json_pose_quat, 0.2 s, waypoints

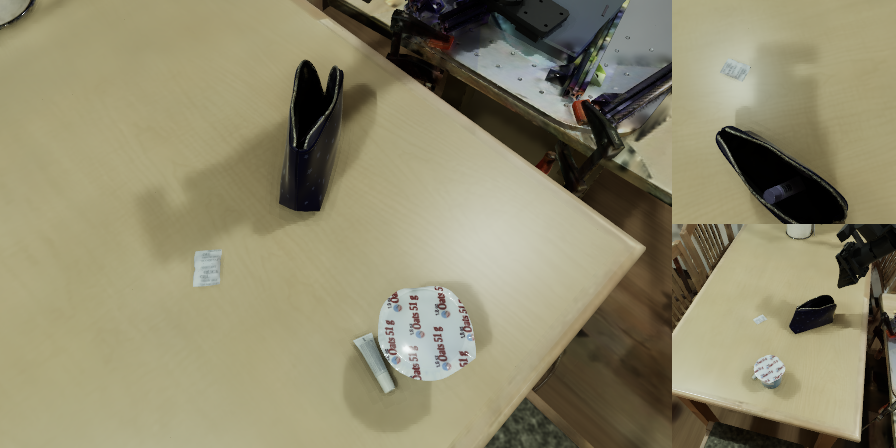R 359 15 239, 66 -11 -75, -23 -97 -7, 39. Camera 656 320 542, -28 -34 -90, -75 66 -2
{"arm": {"position": [0.359, 0.015, 0.239], "rotation": [0.011, 0.926, -0.121, 0.356], "gripper": 0.039}}

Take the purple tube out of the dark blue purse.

{"arm": {"position": [0.362, 0.023, 0.218], "rotation": [0.027, 0.927, -0.246, 0.282]}}
